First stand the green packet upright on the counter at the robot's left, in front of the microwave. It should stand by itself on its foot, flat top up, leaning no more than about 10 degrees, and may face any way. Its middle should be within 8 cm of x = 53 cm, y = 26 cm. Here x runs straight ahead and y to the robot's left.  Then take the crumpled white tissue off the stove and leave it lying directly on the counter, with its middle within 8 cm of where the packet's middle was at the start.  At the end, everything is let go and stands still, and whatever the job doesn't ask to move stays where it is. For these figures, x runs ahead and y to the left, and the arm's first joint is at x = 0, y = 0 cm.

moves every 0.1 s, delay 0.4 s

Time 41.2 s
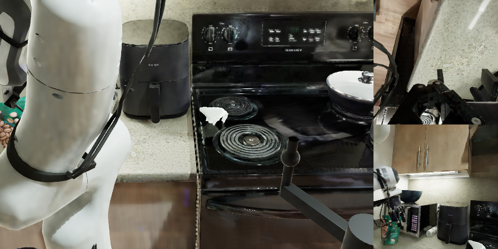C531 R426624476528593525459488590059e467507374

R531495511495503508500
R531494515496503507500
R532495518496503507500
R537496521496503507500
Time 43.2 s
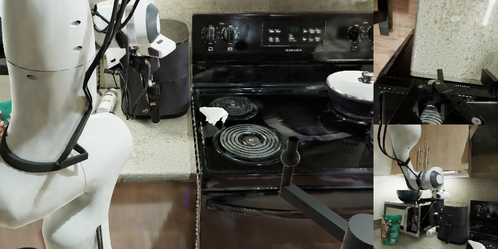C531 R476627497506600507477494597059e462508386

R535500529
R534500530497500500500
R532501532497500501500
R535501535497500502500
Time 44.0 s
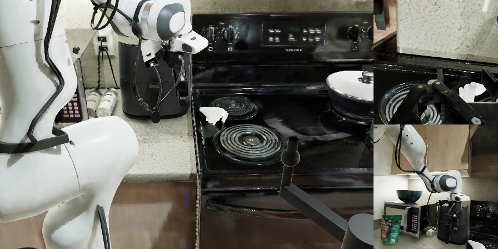C531 R498629510506600505483496598059e445515409

R526503531498499503500
R523503530498499503500
R517503528498498503500
R514502527499498503500
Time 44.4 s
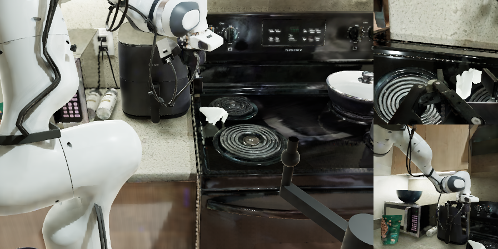C531 R508630516505600503485498599059e445522419

R511502525499498503500
R508502523499497503500
R505501521499497503500
R501501518500497503500
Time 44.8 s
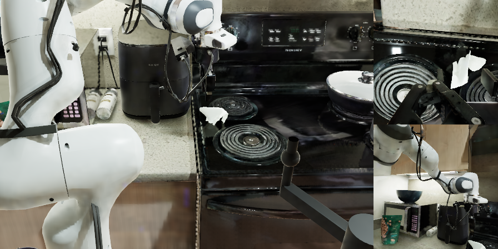C531 R517631521504600501487499599059e449528427

R499501517500497503500
R499501516500497503500
R499500516500497504500
R500501516500497504500
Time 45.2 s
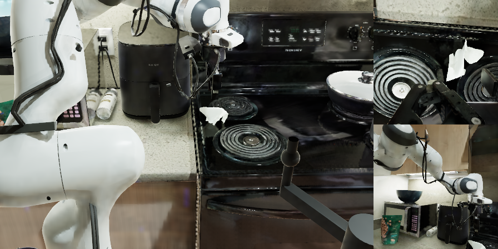C531 R522631524503600500488500599059e451532431

R499501515500497503500
R497501513500497503500
R494501512500497503500
R492500512500497503500
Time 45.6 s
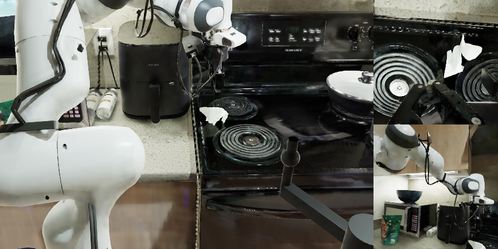C531 R524632526503600500489501599059e453534433

R491500511501496503500
R491500511501497503500
R493500508500497502500
R496501505
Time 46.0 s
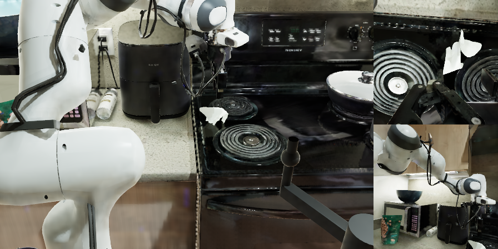C531 R526632527503600499489501599059e454536434

R499501503
hold
hold
hold
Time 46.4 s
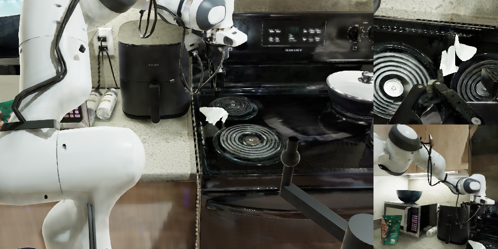C531 R524632529500600500487500599059e454537435

hold
hold
hold
hold
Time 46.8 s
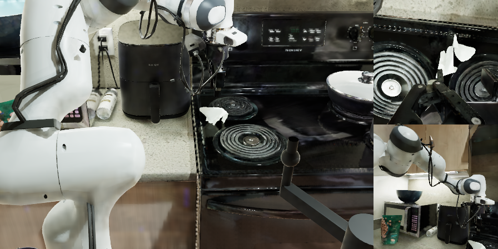C531 R524632530500600499486501599059e454538436

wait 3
R496504498500501501500
R492509497500502501500
R486522494500504500500
R482534492500506500500
R484543493501506499500
R488547495501506498500
R495543496501505497500
R500538497501504497500
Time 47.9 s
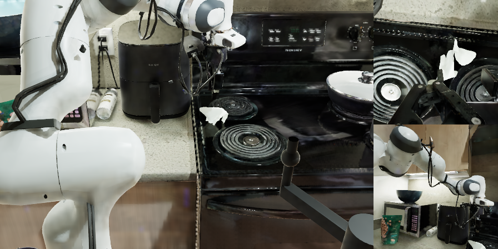C531 R521635529498600499486501599059e454538436

R503527499502503497500
R504518500502503497500
R505510500502502497460
R505505500502502498460
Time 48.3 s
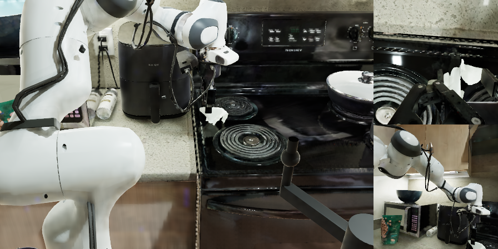C531 R517647527497600498489502599059e452540437

R504503500502502498460
R504503500502502498460
R504503500502502498463
R504503500502502498472
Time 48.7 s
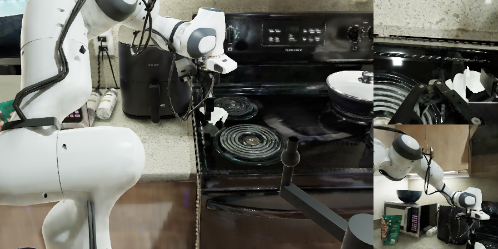C531 R517652527498600498489502599052e452542439

R503503499501502498482
R501502499501502499483
R499502499500501499483
R498501498
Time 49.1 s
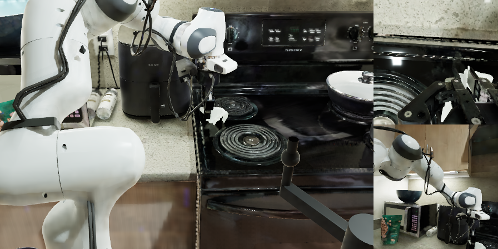C531 R517653527499600499490501599018e452542439

R498501498
R498501498
R498501498
R497496498
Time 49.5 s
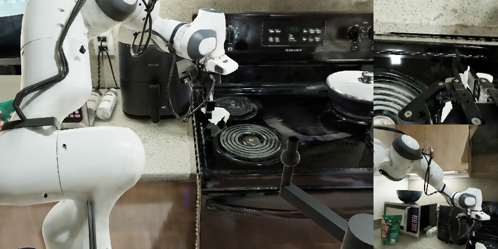C531 R518653528500600500491500600017e452542439

R497491498
R493476494
R491462490
R490456487
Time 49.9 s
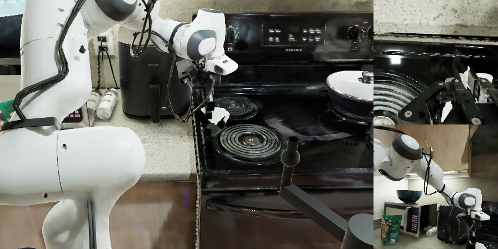C531 R518653528500600500491500600017e451542439

R490454485
R493465486
R496477488
R500486490
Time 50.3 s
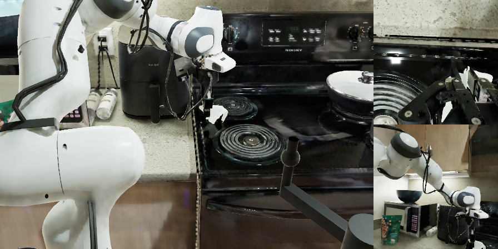C531 R517649528501600501491500600017e450540437

R502490492
R503491494
R503490495
R502490497
